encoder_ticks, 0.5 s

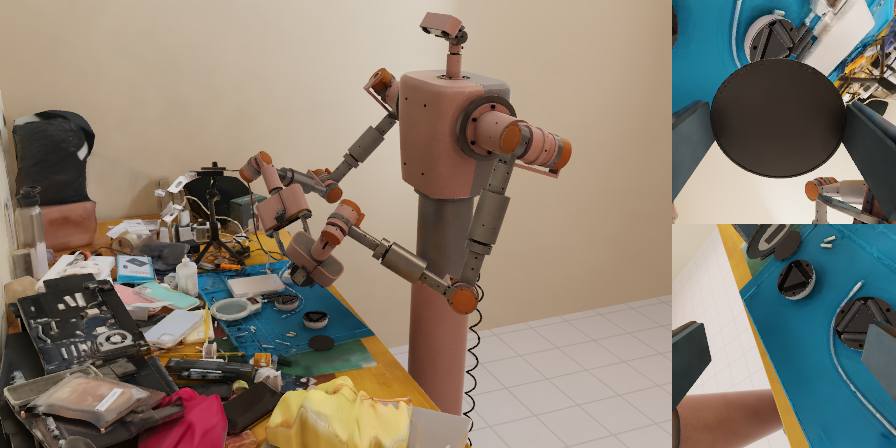R joints 134 -84 -109 -77 68 99 -18, 432 -50 165, -10 75 -66, 77 -36 -52, 78. L joints -109 -86 119 -105 -53 86 -82, 455 82 134, 1 -76 -65, 62 -50 60, 65. Camera 947 1674 881, -32 -88 -34, -94 34 0
3569,1091,805,1173,2817,3174,1840,78,812,1068,3407,854,1447,3029,1113,65

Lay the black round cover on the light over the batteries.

3430,1032,924,1321,3037,3078,1593,78,1005,1023,3243,815,1209,2894,1276,61
